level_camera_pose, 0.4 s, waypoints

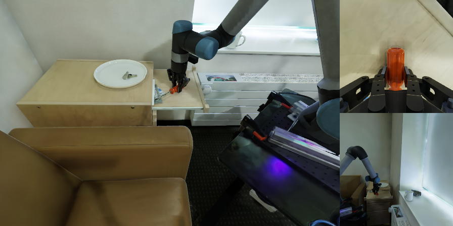R 61 496 677, 1 100 -1, 69 -1 -73, 28. Camera 516, 4 71 71, 100 -5 0
R515624419501600499569499427028

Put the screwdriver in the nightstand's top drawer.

R519610421496600501573504432001
